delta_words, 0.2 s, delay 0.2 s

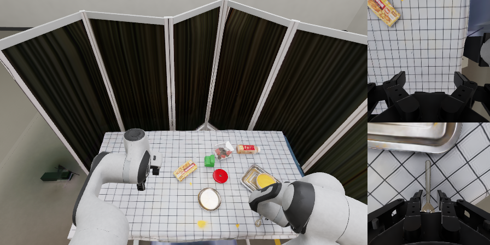R 465 1092 321, -3 100 -4, 75 0 -66, 26. L -165 820 395, -3 100 -1, -3 -1 -100, 85. Camera 1123, 1 74 68, 100 -2 0

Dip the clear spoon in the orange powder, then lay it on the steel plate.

R left 2 down 12 away 6 tipaway 0 close 1
